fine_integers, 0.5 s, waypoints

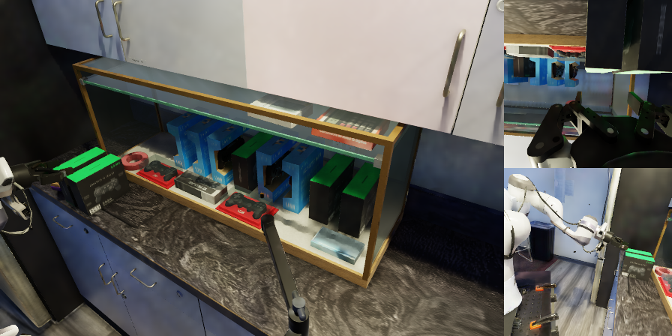R 666 134 191, 80 -55 -25, 56 83 -4, 84. Camera -252 -552 793, 83 8 -56, 6 -100 -6
66551,13448,19082,5135,17733,-4576,8417

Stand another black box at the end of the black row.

63670,12485,22169,6238,21951,-3100,8417
